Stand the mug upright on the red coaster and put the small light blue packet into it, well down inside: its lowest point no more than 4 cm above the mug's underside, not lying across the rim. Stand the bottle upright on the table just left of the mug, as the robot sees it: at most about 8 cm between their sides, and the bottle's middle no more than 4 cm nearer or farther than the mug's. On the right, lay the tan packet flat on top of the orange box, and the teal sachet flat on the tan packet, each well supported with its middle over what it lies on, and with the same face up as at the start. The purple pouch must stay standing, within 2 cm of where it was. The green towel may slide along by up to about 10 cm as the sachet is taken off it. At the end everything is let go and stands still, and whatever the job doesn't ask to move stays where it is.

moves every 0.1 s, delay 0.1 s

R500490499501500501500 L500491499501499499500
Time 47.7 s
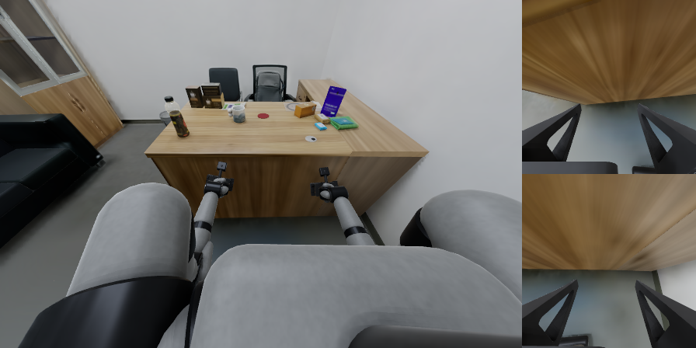C546 R592661381512569571599483500090e580604265 L453656386489566574598520496089e462603268

R502481497503501501500 L499481498501498498500
R503465496505502502500 L499463498502497497500
R507459491505503502500 L497455495503496496500
R507450491507503503500 L496447494504496496500
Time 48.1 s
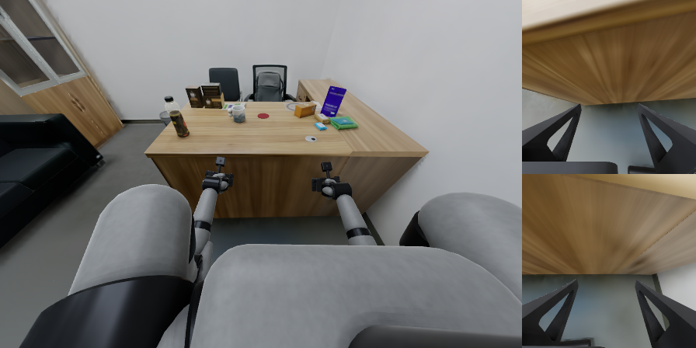C546 R592645381511563576599486497090e580606262 L454642386489564577599516500089e462604267

R505445491508503503500e495506486 L497445492503495495500
R505444495508503503500e492505494 L498441495504495495500e510502504
R502445501508503505500 L499440499504496495500
R502445511508503505500 L502440503504497494500
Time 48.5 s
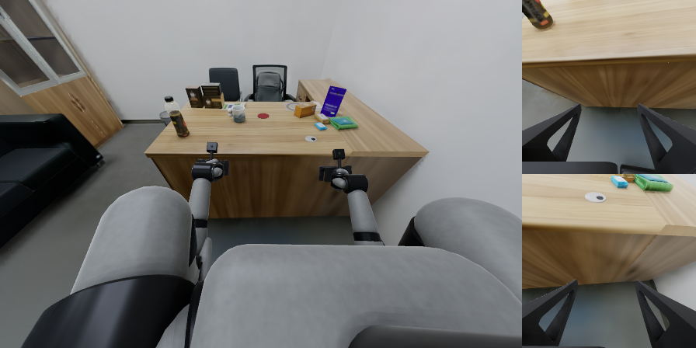C546 R593622379512554583599491491090e579607260 L452620383487562578599510508089e464604268

R503444519508502504500 L500437507504497495500
R503444525509502504500 L500438509505497495500
R504449527509502503500 L500444509505497496500
R502465521506502503500 L500459506503497497500
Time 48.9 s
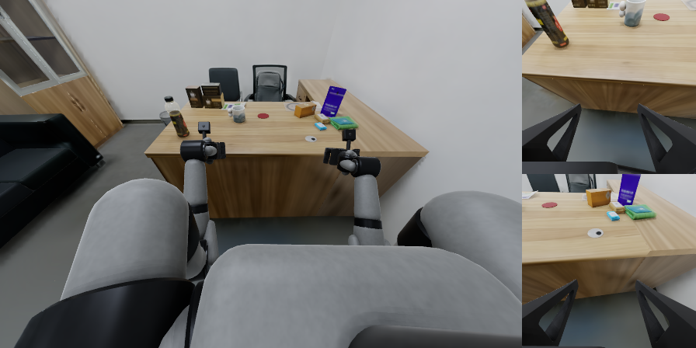C546 R593599388511544589599498489090e577604268 L451597385487559580599503514089e467601276

R504476515503502502500 L501468505502498497500
R504490507 L501483502
R504500502 L501493501
R504504500
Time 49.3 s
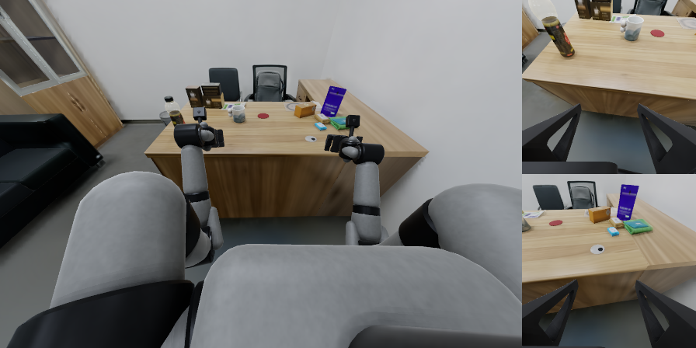C546 R593592392511541590599499488090e577602274 L451589387487557581599500515089e468598281

R504504499
R504504499
R503503499e496501500
R501502500
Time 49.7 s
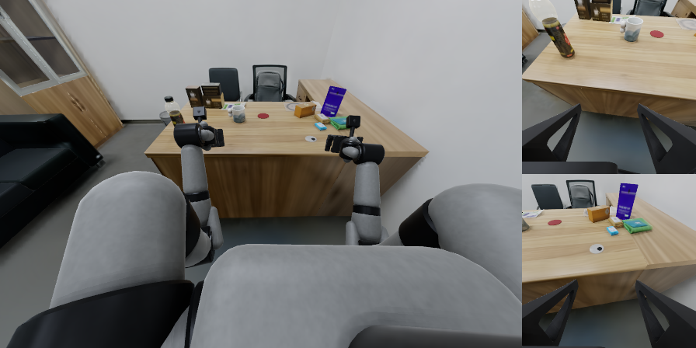C546 R594593392512542590599500487090e576602274 L451589387487557581599500515089e468598282

hold
hold
hold
B505499500
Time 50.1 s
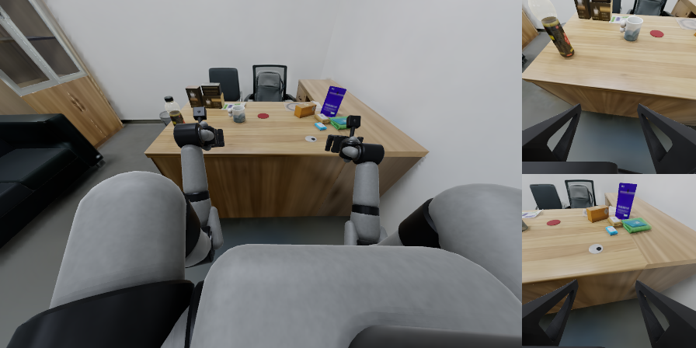C546 R594593392512542590599500487090e576602275 L451589387487557581599500515089e468598282

B509498500
B514497500
B517495501
B519495501
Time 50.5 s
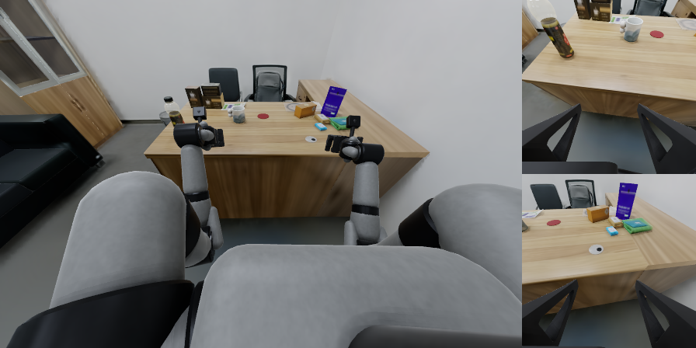C546 R595593393512542590599500487090e576602276 L452589388487557581599500515089e469598283

B519494500
B519494500
B519494500
B519494500
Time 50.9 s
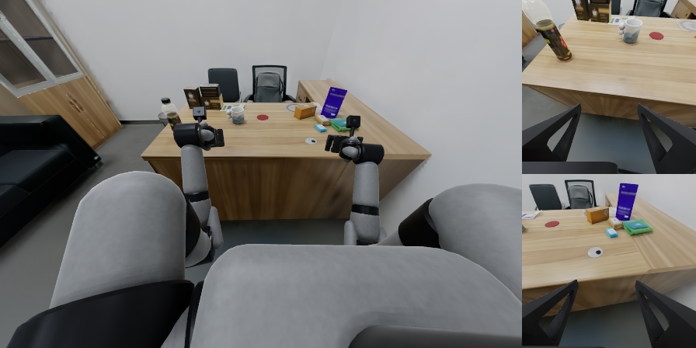C546 R588592395512542590599500487090e570601277 L445588389487557581599500515089e463597284

B519494500
B519495501
B519495501
B519495500
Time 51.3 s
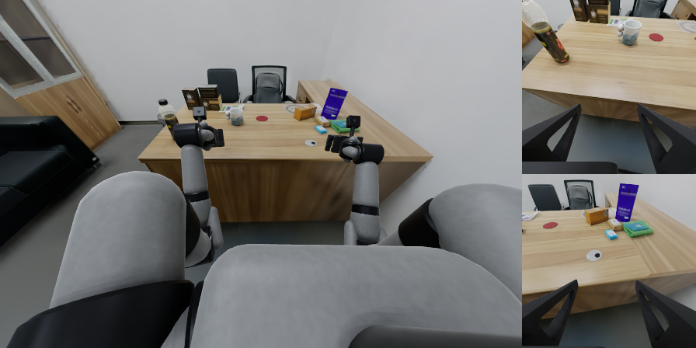C546 R585594393512542590599500487090e567603275 L443590387487557581599500515089e460599282

B519494500
B518494501
B518494500
B518494500
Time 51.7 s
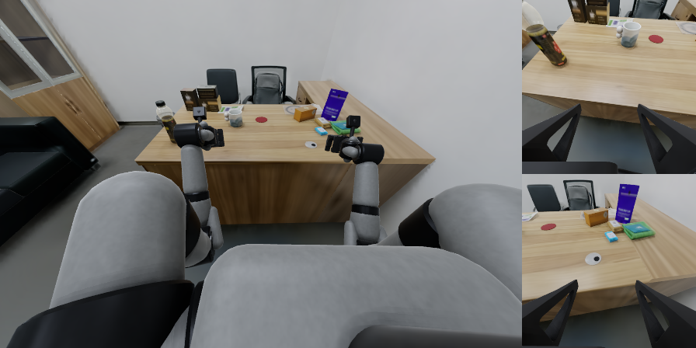C546 R589595391512542590599500487090e570604274 L446591386487557581599500516089e463600280

B519494501
B519494501
B519494500
B519495500
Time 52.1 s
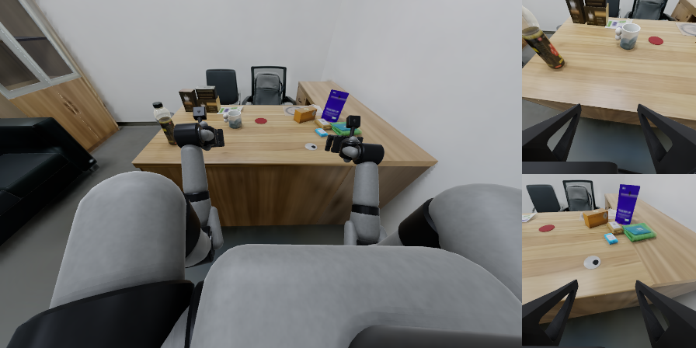C546 R589592394512542590599500487090e570601276 L446588389487557581599500515089e463597284

B519495500
B519495500
B519494501
B519494501
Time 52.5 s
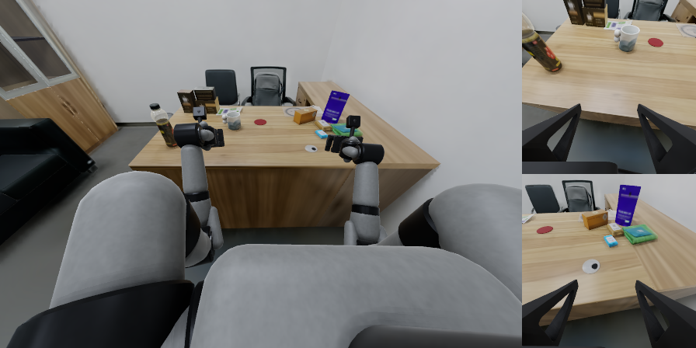C546 R586595395511542590599500488090e569604277 L443591389487557581599500516089e461600283

B519494500
B518494500
B518494501
B518494501
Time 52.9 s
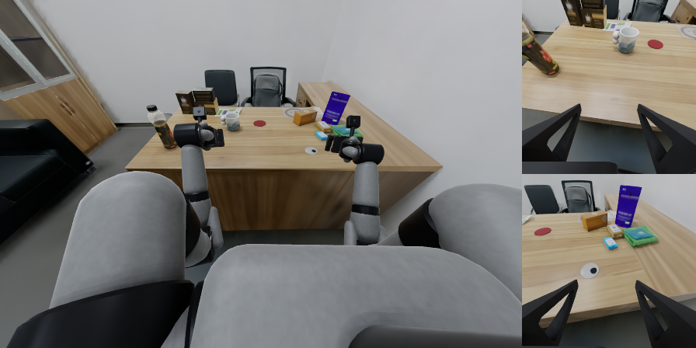C546 R592590390512542590599500487090e573598272 L449586384487557581599500515089e466595279

B519494500
B519495500
B519495500
B519495501
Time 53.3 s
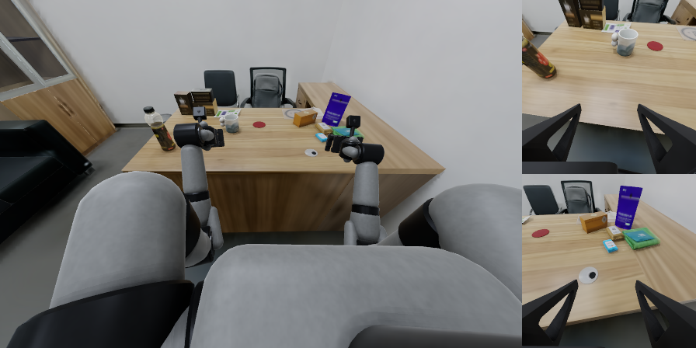C546 R588593391512542590599500487090e570602273 L445589384487557581599500516089e463598279

B519494501
B519494500
B519494500
B519494501
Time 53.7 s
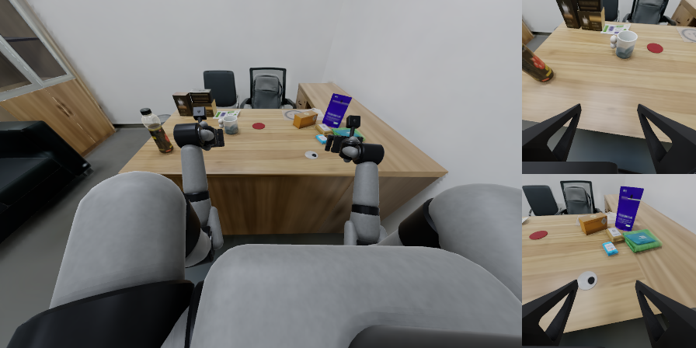C546 R589593395512542590599500487090e571602277 L446589389487557581599500515089e464598284

B519494501
B518494500
B518494500
B518495500
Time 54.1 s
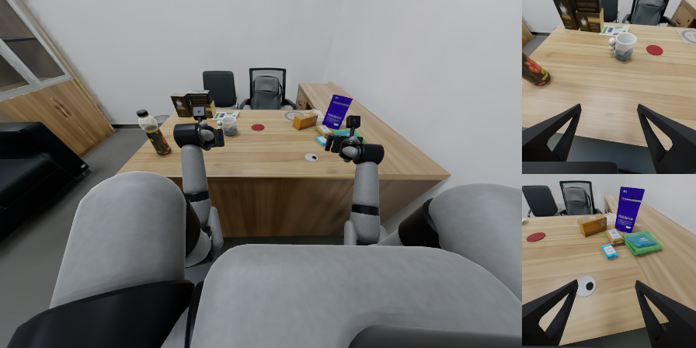C546 R587594393512542590599500487090e568603275 L444590387487557581599500516089e461599282

B519495501
B519495501
B519494500
B519494500
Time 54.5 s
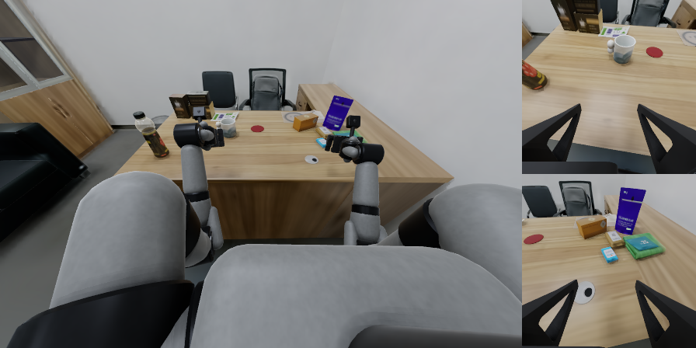C547 R587595392512542590599500487090e568604274 L444591387488557581599500515089e461600282

B519494501
B519494501
B519494500
B519494500
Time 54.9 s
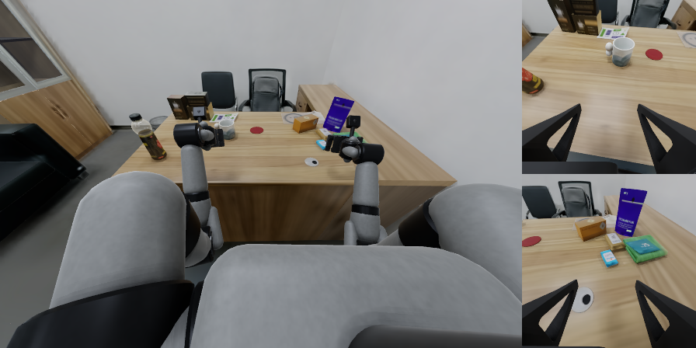C546 R590592395512542590599500487090e572601277 L447588389487557581599500515089e465597284

B518494500
B518494501
B518495501
B519495500
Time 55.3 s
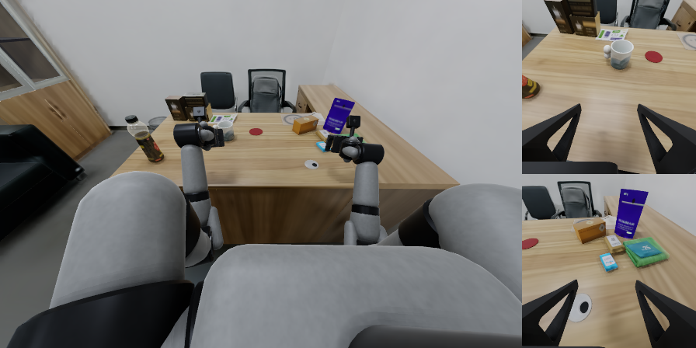C546 R590592393512542590599500487090e571601275 L447589387487557581599500516089e464598282

B519495500
B519494500
B519494501
B519494501
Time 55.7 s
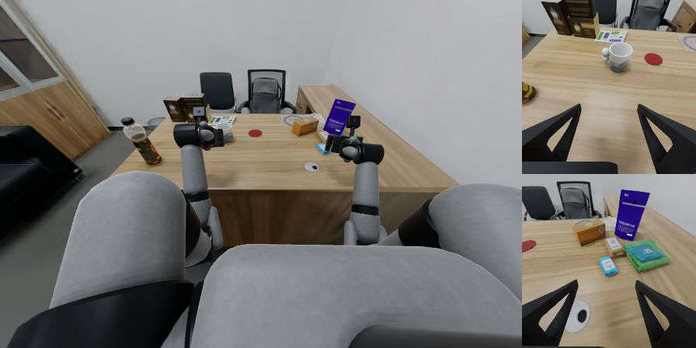C546 R591593392513542590599500486090e571602274 L448589387488557581599500514089e464598282

B519494500
B519494500
B519494501
B519494500
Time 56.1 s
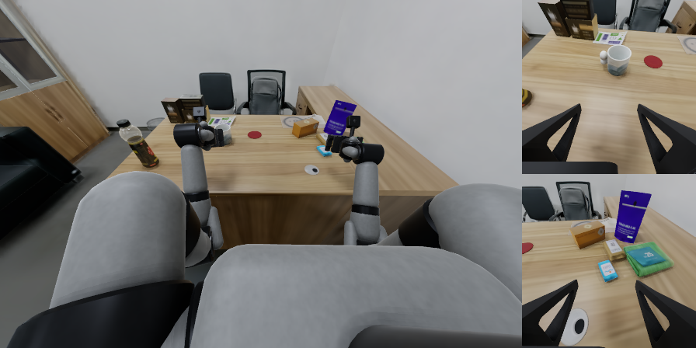C546 R588592391513542590599500485090e568601274 L446588388489557581599500514089e461597282

B518495500
B518495501
B518495501
B519494500
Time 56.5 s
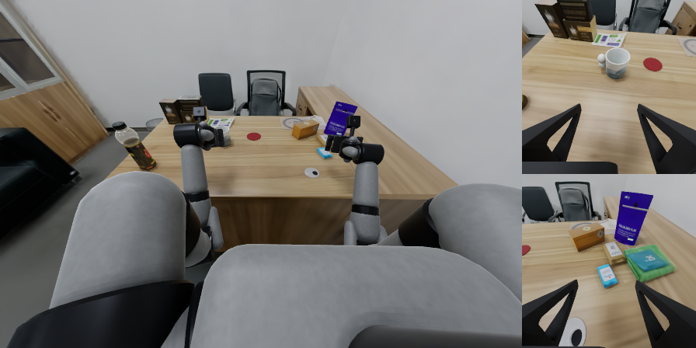C546 R590590393513542590599500486090e570599276 L447586389488557581599500515089e463595284

B519494500
B519494501
B519494500
B519494500
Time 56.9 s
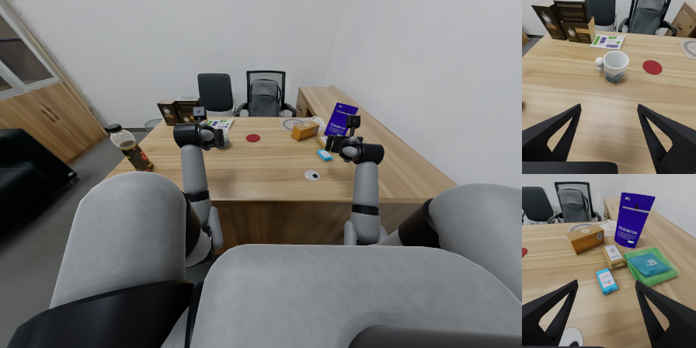C546 R589593394511542590599500488090e572602276 L447589387487557581599500516089e465598282

B519494501
B519494501
B519494500
B518495500
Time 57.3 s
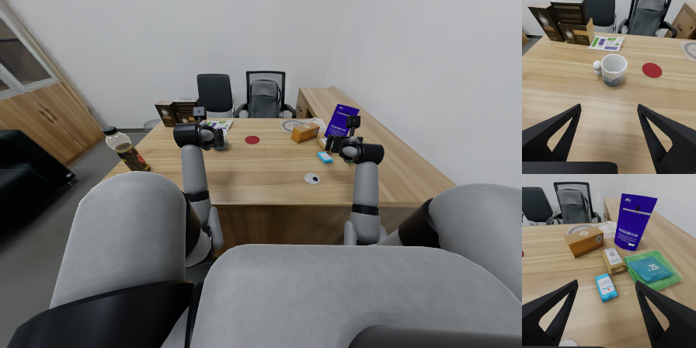C546 R588593395512542590599500487090e570602277 L445589389487557581599500516089e463599284

B518495500
B518495500
B519494501
B519494501
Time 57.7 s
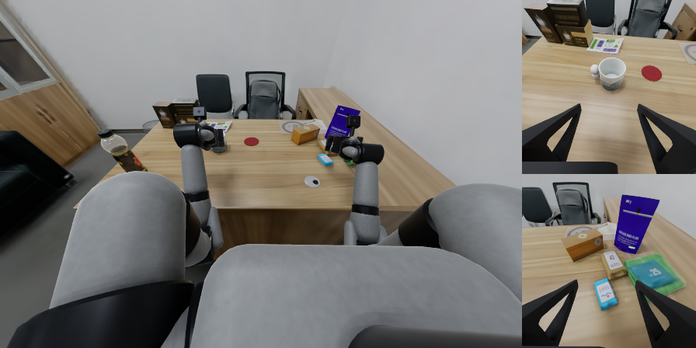C546 R586594394512542590599500487090e568602276 L443590388487557581599500515089e461599283

B519494500
B519494500
B519494500
B519494501
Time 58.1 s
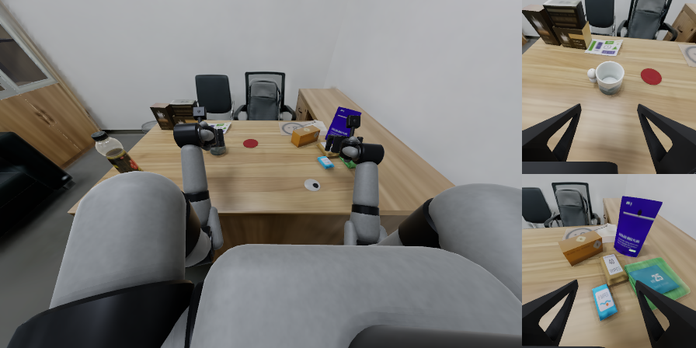C546 R590595394512542590599500487090e571604276 L447591389487557581599500515089e464600283

B519494501
B519494501
B518495500
B518495500
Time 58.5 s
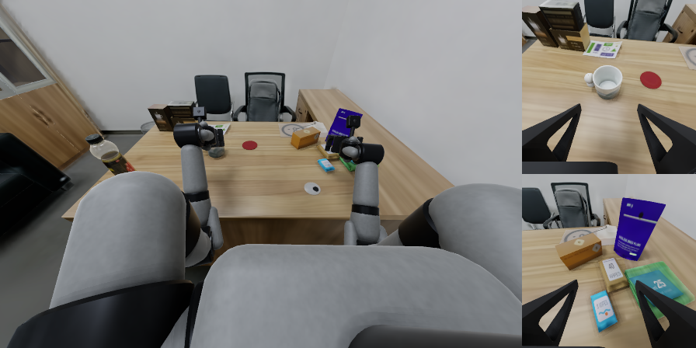C546 R593592398512542590599500486090e574601280 L451588393488557581599500515089e467597287

B518495500
B519494501
B519494501
B519494500
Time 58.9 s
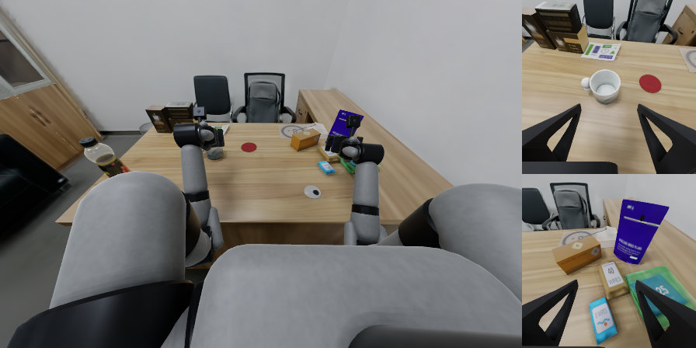C546 R585588392511542590599500488090e567597274 L442584385487557581599500516089e460593280

B519494500
B519494501
B519494501
B519494500
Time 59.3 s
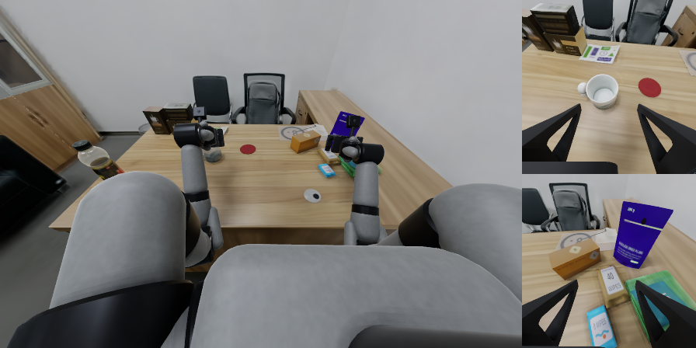C546 R586592395512542590599500487090e568601278 L444588390487557581599500515089e461597285

B519494500
B518495501
B514496501
B509497500
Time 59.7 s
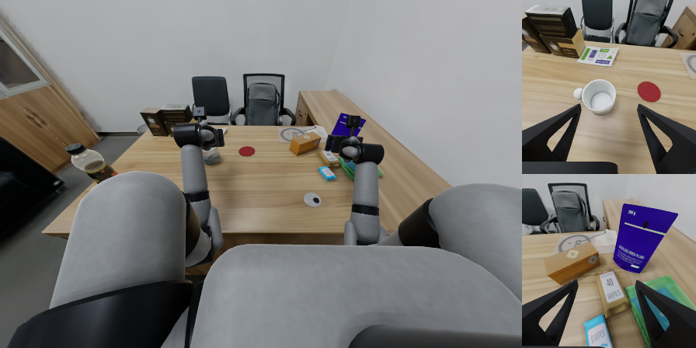C546 R588592393512542590599500487090e569601275 L445588388487557581599500515089e462597282

hold
hold
hold
hold
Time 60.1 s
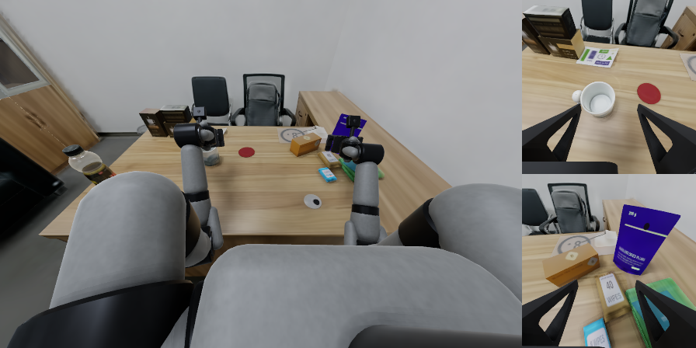C546 R587593391513542590599500486090e567602273 L444589386488557581599500515089e460598282

L500508507495499500485
L501516514491497499485
L501527525485495498469
L504533532482495496476
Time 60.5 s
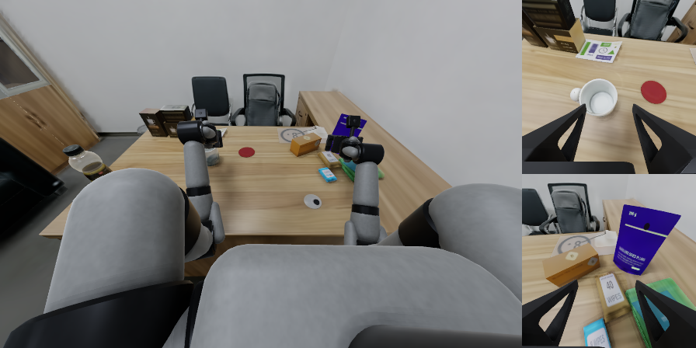C546 R587593391513542590599500486090e567602273 L443597391485567573598501519061e462594287

L502531530489497498489
L498525526
L495524519
L496524513e507496505
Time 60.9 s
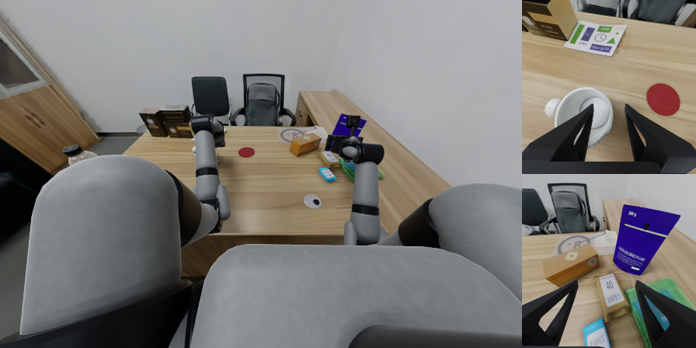C546 R587593391513542590599500486090e567602273 L444609402485574565598501521049e465587295

L498511508e508498504
L504505503
L503503501500501499460
L502502501500501499460
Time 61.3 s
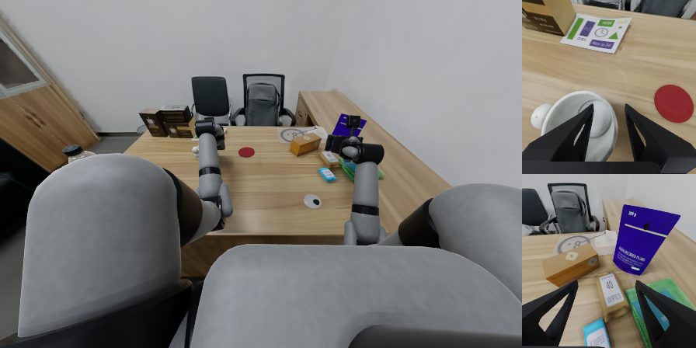C546 R587593391513542590599500486090e567602273 L442611403484574565598502522034e466586296

L502502501500501499466
L501503500500501500482
L501503500500500500483
L502503500500500499483
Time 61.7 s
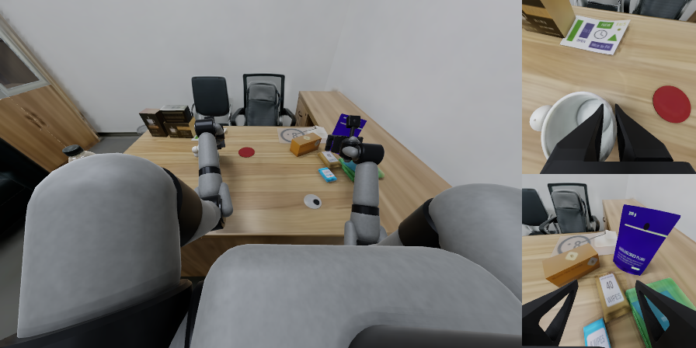C546 R587593391513542590599500486090e567602273 L443610404485574566598501522018e466586296

L501503500500500500483
L501495500
L500487499
L500479500
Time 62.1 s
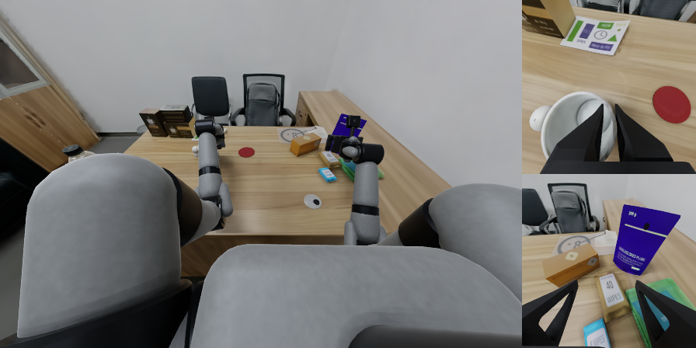C546 R587593391513542590599500486090e567602273 L443610403485574565598501521018e466585297

L500475501
L499475504
L499478506503500501490
L499485504
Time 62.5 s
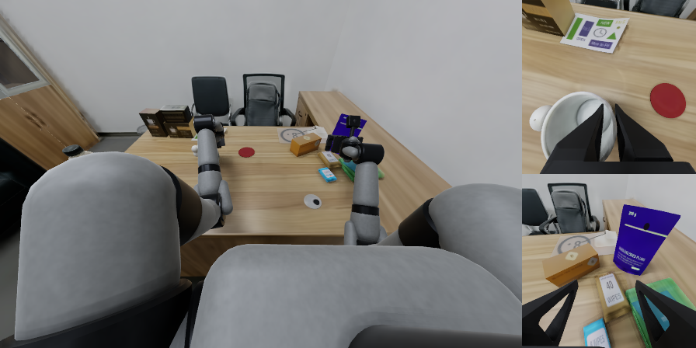C546 R587593391513542590599500486090e567602273 L443607403485576564598501521018e466584297

L499488503
L499488503
L499488503
L499490503
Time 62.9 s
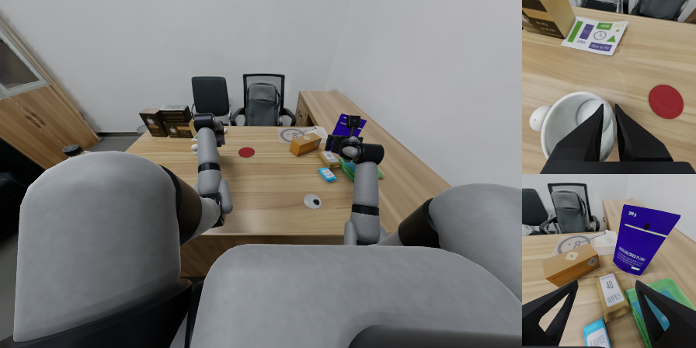C546 R587593391513542590599500486090e567602273 L443606403485575564598501521018e466584298

L499494501
L499497500
hold
hold
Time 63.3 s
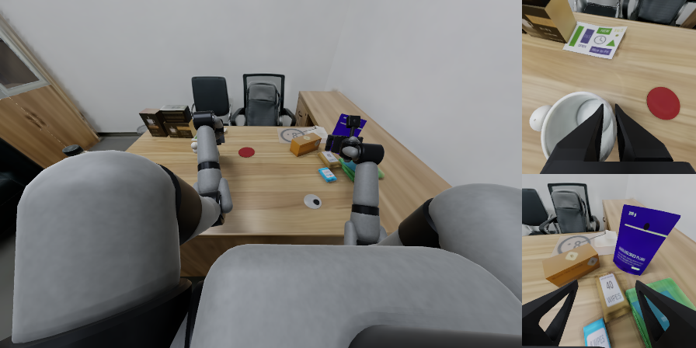C546 R587593391513542590599500486090e567602273 L443604404485574565598501521018e467583298

hold
L508500503500502500490
L517500506501503500490
L531500511500505500490
L542501515500507500490
L550500519500508500490
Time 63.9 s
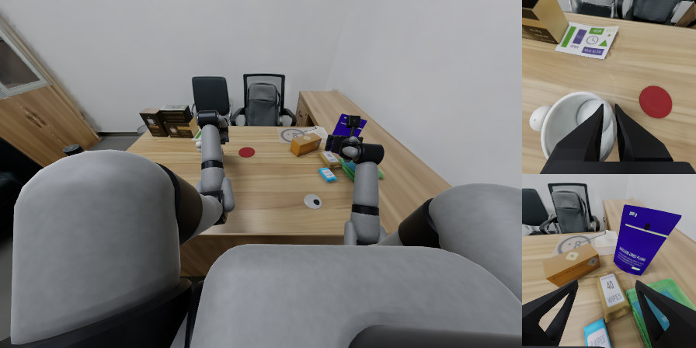C546 R587593391513542590599500486090e567602273 L453605407490575565599500515018e469582300

L553499521501508500490
L556498521501509500490
L557498521501509500490
L550498519501508501490e523478512
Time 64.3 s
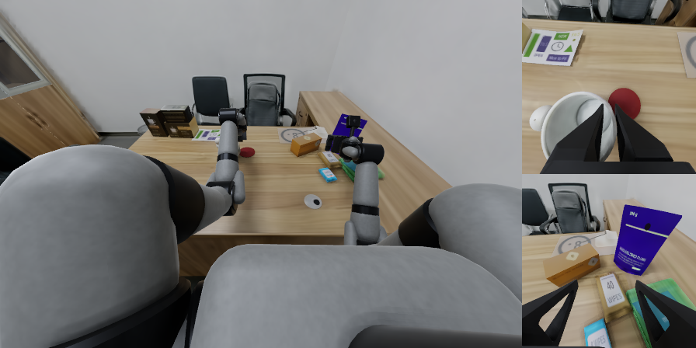C546 R587593391513542590599500486090e567602273 L475605414499575566600499502018e476576303

L545497517501508501490e522477511
L534505512501506499490
L520511507
L506517502
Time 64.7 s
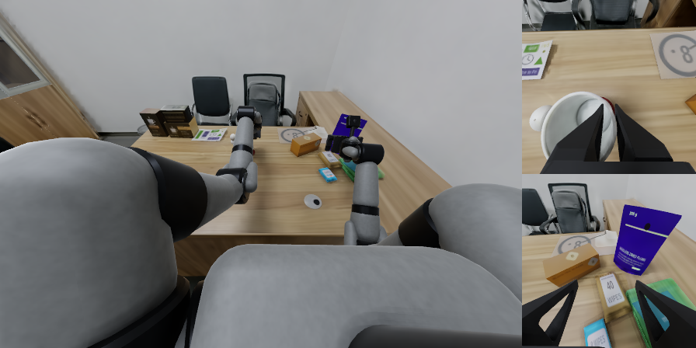C546 R587593391513542590599500486090e567602273 L489606419504574568600499494017e482570306

L500517500
L500510500
L500505500
L500505500499500501524
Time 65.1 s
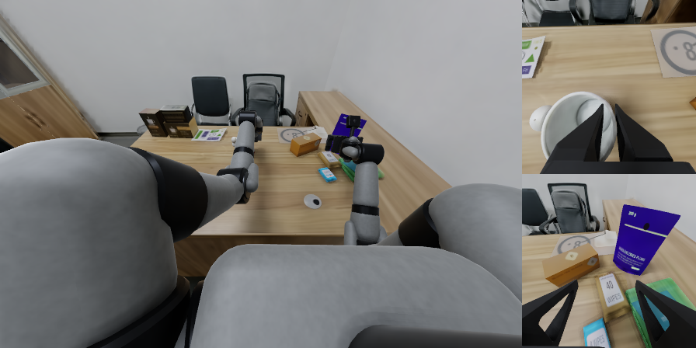C546 R587593391513542590599500486090e567602273 L489609419504574567600499495017e483570306

L500505500499500501524
L501504500500500501520
L501508497
L501507497
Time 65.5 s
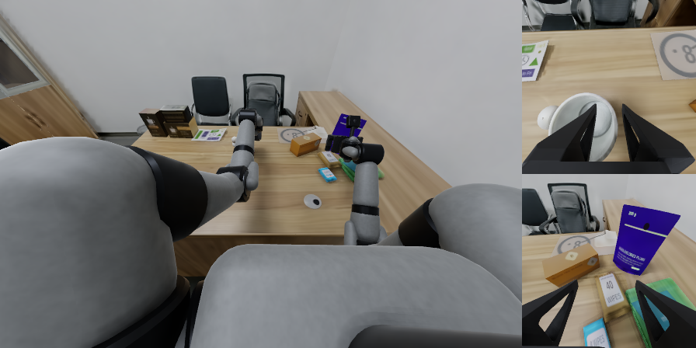C546 R587593391513542590599500486090e567602273 L489608420503573568600500495040e483569306

L500505498
hold
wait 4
L500492494
L500483489
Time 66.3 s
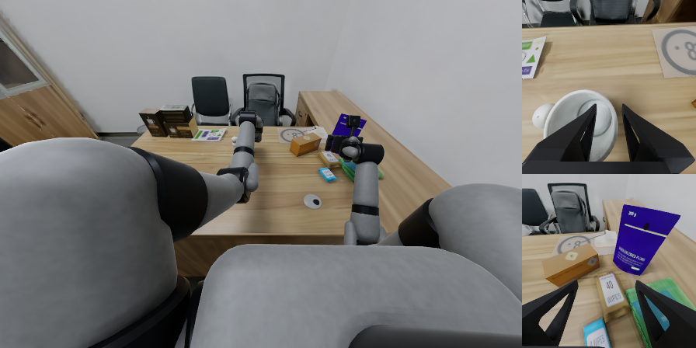C546 R587593391513542590599500486090e567602273 L489608419503574568600501495040e483571305

L494472479
L489467471
L468478466503496500507
L453491464507493500507
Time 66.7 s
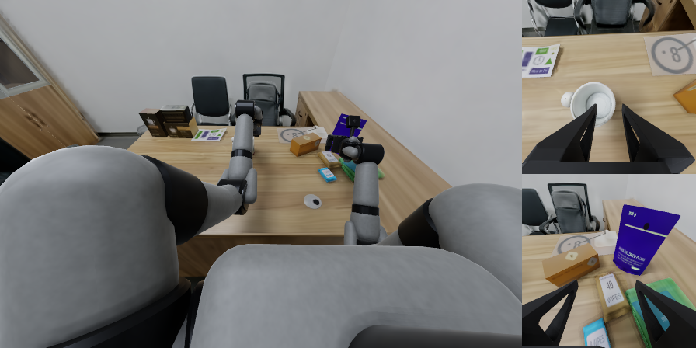C546 R587593391513542590599500486090e567602273 L485592409502570571600501496043e480580300

L443505461506491501509
L444507461505492501506
L445500463506493501508
L447498463507493501506
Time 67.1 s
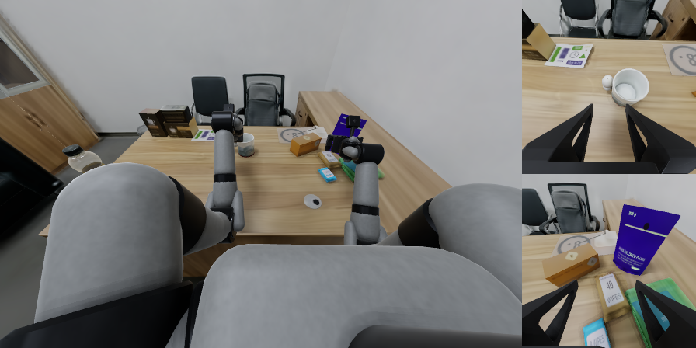C546 R587593391513542590599500486090e567602273 L462592395492563578600502509054e472594288

L448497463507493501509
L449500463506494500506
L449497463507494501509
L451494463507494501506
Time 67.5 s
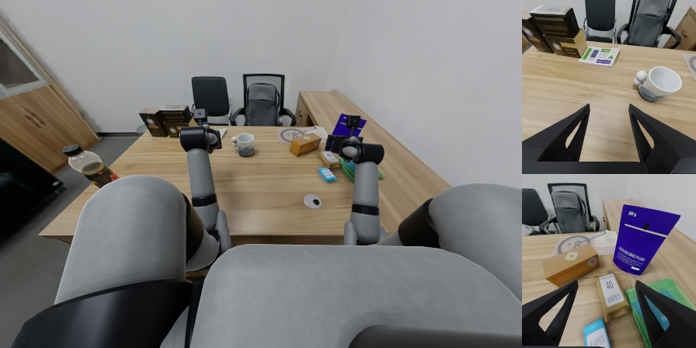C546 R587593391513542590599500486090e567602274 L439589380482554582598501520064e465602277

R497508497493498500500 L452493464507493501508
R494515494486497501500 L452491464507493502506
R491517494481495501494e508488517 L454490463507493503507
R488517494479494501494 L454489463507491503500
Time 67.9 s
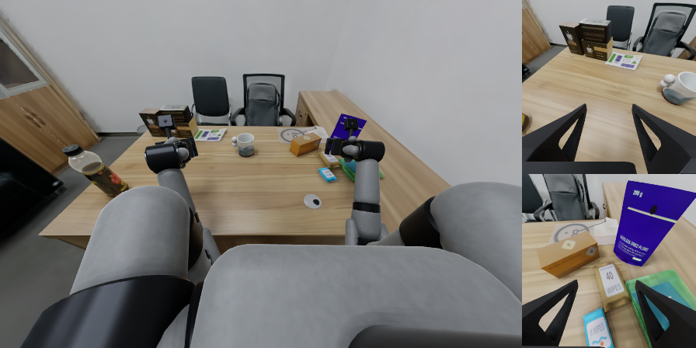C546 R585600388509558581599500489087e569599277 L418586365473545585595499531074e458606265

R488518494479494500494 L450488460505489505505
R490519493479494500500 L453487461505490505500
R490519492478494500495 L454486462506490505506
R489518493478494500500 L455486462506490505500
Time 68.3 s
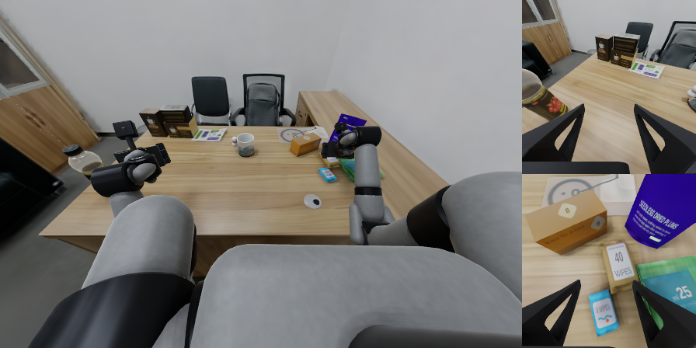C546 R579610385500581558600501499079e574591285 L396580348455535582588501548080e449606251

R497514493481496498495 L457487462506491503506
R500512494483497498500 L457487463506491503500
R499503497490498499500 L457487464505491502505
R500494500e505490504 L459486466504491502500e501498498
